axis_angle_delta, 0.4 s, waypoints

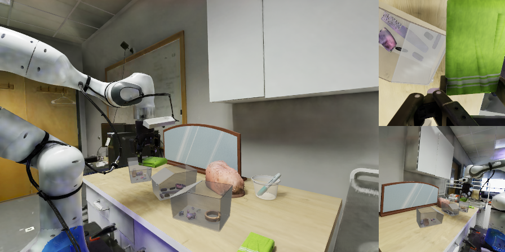R 298 -39 188, 7 8 -99, -99 -7 -8, 64. Camera -133 -703 352, 72 69 -4, 69 -72 -3

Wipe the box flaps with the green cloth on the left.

position: -2.2 -10.9 -2.6; rotation: -0.71 0.15 0.69 13.7; gripper: 2.4
